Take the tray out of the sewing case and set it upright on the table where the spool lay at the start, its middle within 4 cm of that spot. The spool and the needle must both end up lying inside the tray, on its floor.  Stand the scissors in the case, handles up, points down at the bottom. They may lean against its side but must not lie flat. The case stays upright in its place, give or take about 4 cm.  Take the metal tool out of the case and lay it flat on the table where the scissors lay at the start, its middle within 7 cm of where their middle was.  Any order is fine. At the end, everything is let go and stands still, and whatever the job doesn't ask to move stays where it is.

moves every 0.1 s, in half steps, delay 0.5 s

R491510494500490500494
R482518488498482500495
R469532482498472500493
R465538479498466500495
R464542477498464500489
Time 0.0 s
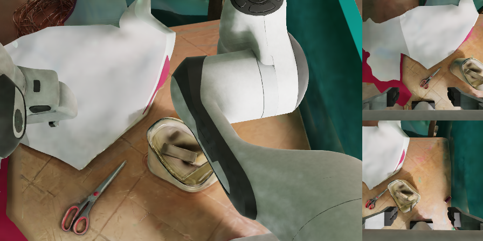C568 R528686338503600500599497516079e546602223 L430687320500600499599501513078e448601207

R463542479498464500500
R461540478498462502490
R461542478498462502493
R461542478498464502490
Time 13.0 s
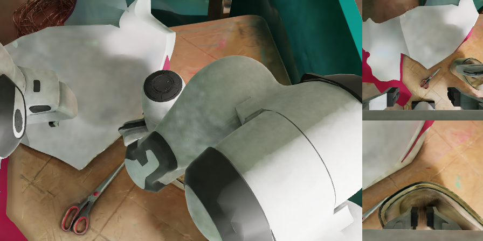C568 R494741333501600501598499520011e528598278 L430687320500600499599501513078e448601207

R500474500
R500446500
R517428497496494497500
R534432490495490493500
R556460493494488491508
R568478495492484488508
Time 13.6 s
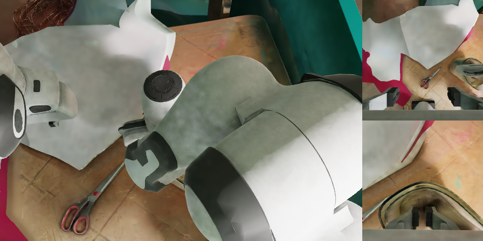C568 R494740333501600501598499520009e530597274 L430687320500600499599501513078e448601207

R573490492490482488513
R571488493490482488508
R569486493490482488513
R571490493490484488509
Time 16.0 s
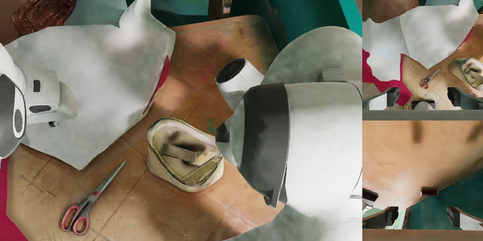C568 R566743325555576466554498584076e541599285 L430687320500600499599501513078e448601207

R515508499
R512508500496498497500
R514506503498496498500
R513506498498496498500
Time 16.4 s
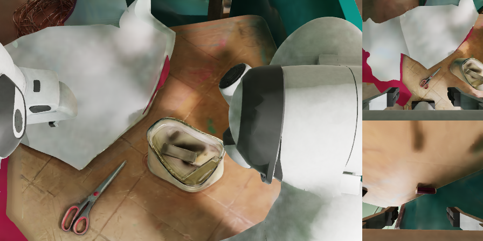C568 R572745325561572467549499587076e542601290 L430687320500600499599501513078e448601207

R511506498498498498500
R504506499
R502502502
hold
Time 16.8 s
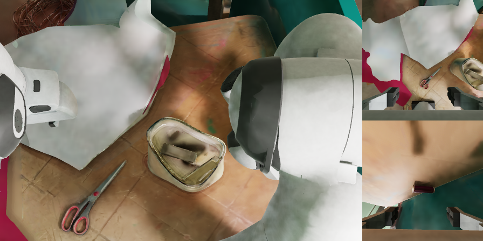C568 R575746325563570467547500588076e542603293 L430687320500600499599501513078e448601207

hold
hold
hold
R503512496
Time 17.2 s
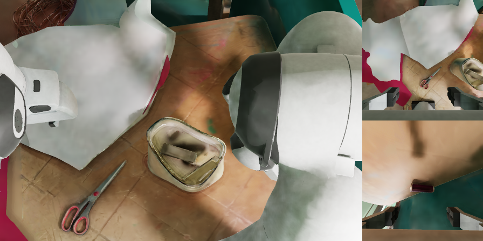C568 R576747324565569467546500589076e542603295 L430687320500600499599501513078e448601207

R505524493500504500500
R512544490500506500500
R518554491500506500500
R520552492
R518546493
R511530498
R509524498
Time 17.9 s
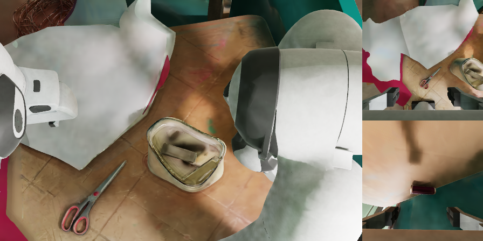C568 R577751323564569465548500588076e542606299 L430687320500600499599501513078e448601207

R504512499500500498469
R502504500500500500469
R500500502500500500482
R500500502500500500488
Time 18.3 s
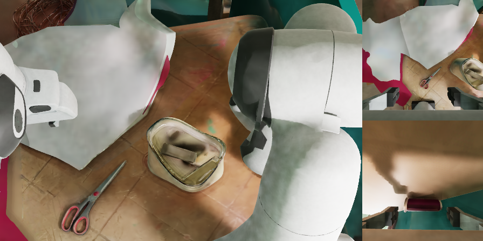C568 R580761321563569464549500587076e543612308 L430687320500600499599501513078e448601207

R500500500500500500488
R500500500500500500488
R492478498
R484458497
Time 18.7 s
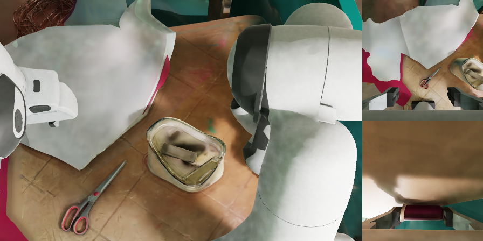C568 R581762321564568464549500587059e543613309 L430687320500600499599501513078e448601207

R478444496
R479448494
R489474496
R496492497
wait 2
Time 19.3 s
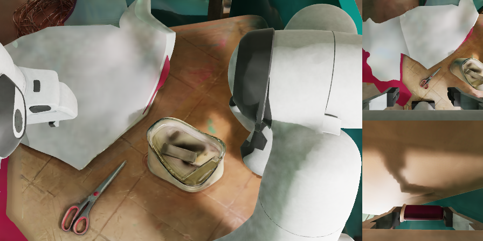C568 R579755321564568465549500587059e543610304 L430687320500600499599501513078e448601207

hold
hold
hold
R487490502506508501490
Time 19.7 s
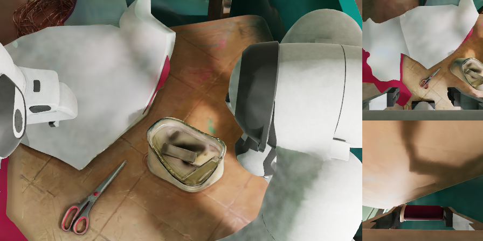C568 R577752320564568464549500587059e542606299 L430687320500600499599501513078e448601207

R475478503512514502490
R458458504517520505490
R449450500520526504490
R445448502520530504490
R444450504520530504490
R447454502521530506490
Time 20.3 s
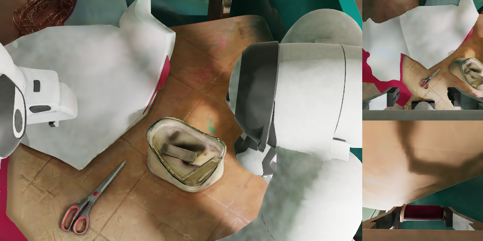C568 R575751321561570464554497584059e542604295 L430687320500600499599501513078e448601207

R449454498521528506490
R449460498521528506490
R447464500521528506490
R445470500519530508490
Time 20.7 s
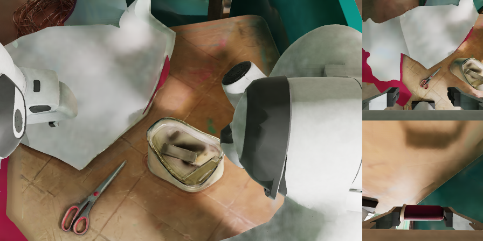C568 R565741323551578463571487569059e542598281 L430687320500600499599501513078e448601207

R443472499519530508490
R441478501517530507490
R438482502517530507490
R434488504517532509490
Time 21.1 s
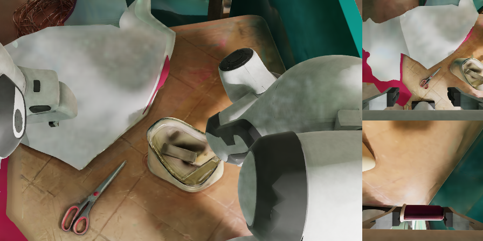C568 R555733324539586467585480550059e542595267 L430687320500600499599501513078e448601207

R432490505517532509490
R430496503515532509490
R432498503513530509490
R432502505512530511490
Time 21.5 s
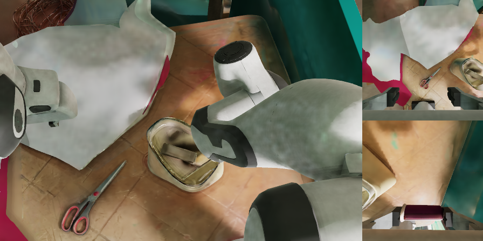C568 R543728325527592472595480526059e543594258 L430687320500600499599501513078e448601207

R431502507510532510490
R430506505510534512490
R432508505510532512490
R444514505510530510490
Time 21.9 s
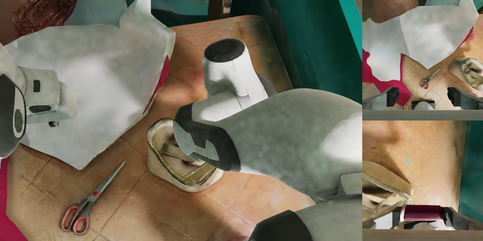C568 R529727327515596477599485500059e542594255 L430687320500600499599501513078e448601207

R456522504509528508490
R477532502505516505490
R490536498
R500532498
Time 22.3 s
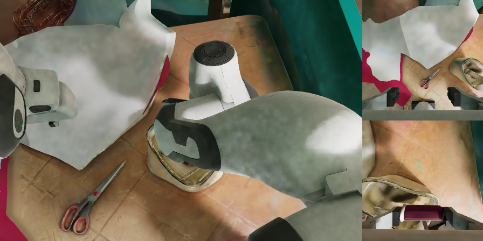C568 R515727329501599483597495475059e541594257 L430687320500600499599501513078e448601207

R500524498
R498518498
R498514498
R498514500
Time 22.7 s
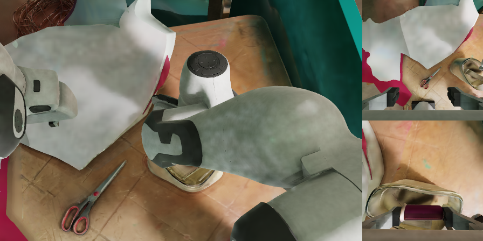C568 R510733329496599487593499462059e538595263 L430687320500600499599501513078e448601207

R500516500
R498516500
R498512500
R498504500
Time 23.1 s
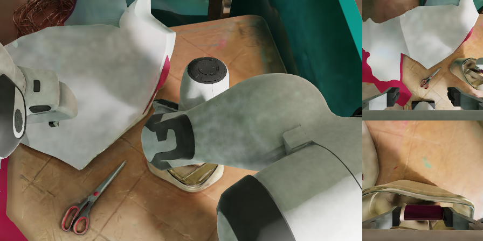C568 R510737329496599487593499462059e536595268 L430687320500600499599501513078e448601207

hold
hold
hold
R500500498500498500514
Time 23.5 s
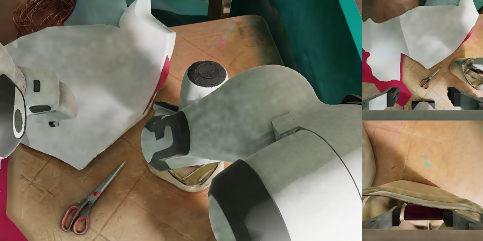C568 R510740329496599487593499462059e534596271 L430687320500600499599501513078e448601207

R500500498500500500508
R500500498500500500506
hold
hold
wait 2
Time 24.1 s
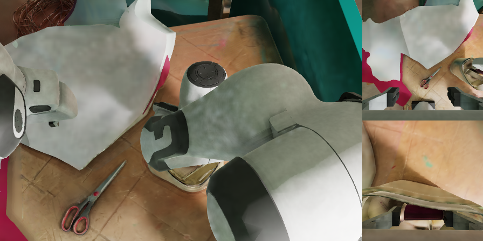C568 R510740329496599487593499463068e534596272 L430687320500600499599501513078e448601207

hold
R500476500 L512506500500508500500
R500452502 L522510500500518500500
R506430503 L533514500500522500493
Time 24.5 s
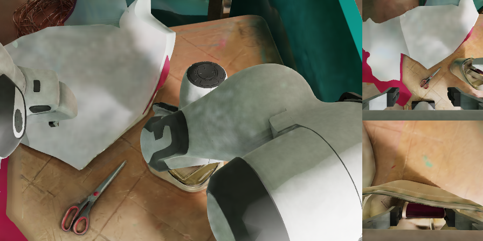C568 R509740329496599487593499463064e535596269 L430687320500600499599501513078e447601207

R513428505 L533516500500524500493
R515432507 L532516502500524498500
R522434514 L532516502500524498496
R529438520 L532516502500524498500
R536440523500500498500 L533516500500522500500
R524464515 L522510502500514500508
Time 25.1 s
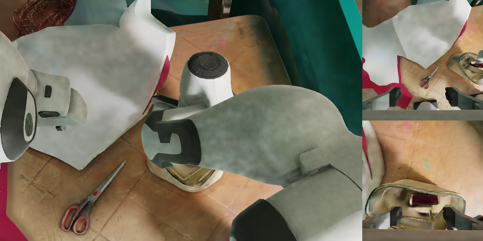C568 R510728330495599488593500463064e540594258 L436690320499600499600501498067e446601207

R524464515 L520510502500514500500
R531458518 L526512501500520498500
R542436526 L536516501500524498500
R526456513 L522512502500514498500
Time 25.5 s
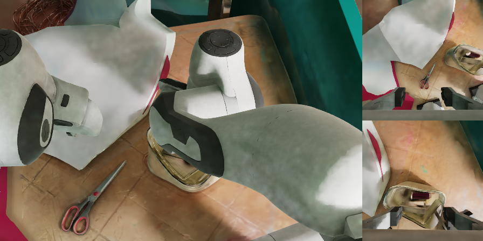C568 R515715333495599488593500463064e545595247 L442693320499600499598501480062e444601208

R522466512 L518510501500514500493
R529460518500500498500 L524512501500520500493
R544438525 L536516501500524500500
R530456514 L522512502500514498506
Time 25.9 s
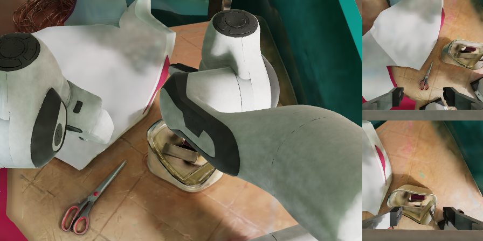C568 R521705337495599489593500463064e546596242 L448695320499600499594500467064e442600209

R524464511 L518510501500514498496
R530458516 L524512501500520498500
R543438522500500498500 L536516501500524500500
R530458512 L522512502500514500500
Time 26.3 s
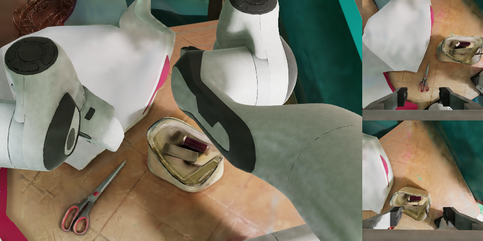C568 R527696341495599489593500463064e547597238 L453697320499600499589500454056e441600211

R524466511 L518510501500514500496
R532458514 L524510501500520498500
R544438523500502498500 L536516501500524498500
R528460514 L524512501500514498505
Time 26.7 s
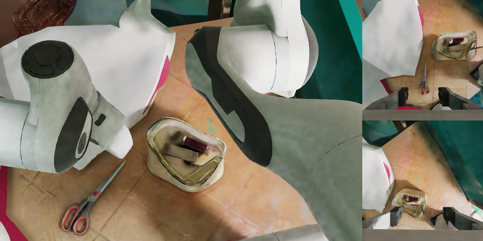C568 R533686344495599489593500463064e548597236 L458699320499600499582500442050e439599213

R522466510 L520510502500514500496
R530458514500498498500 L526512501500522500500
R544438523 L536516501500524500500
R539446520500500498500 L540520502500530500500
